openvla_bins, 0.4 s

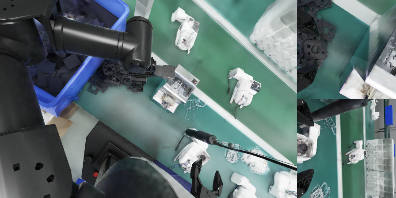R 273 285 631, 45 -65 61, 77 63 11, 92. L -34 -89 720, -1 11 99, -8 99 -11, 62. Camera 752, 20 -8 -98

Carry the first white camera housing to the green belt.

127 129 129 127 128 128 255 128 128 128 128 128 128 172
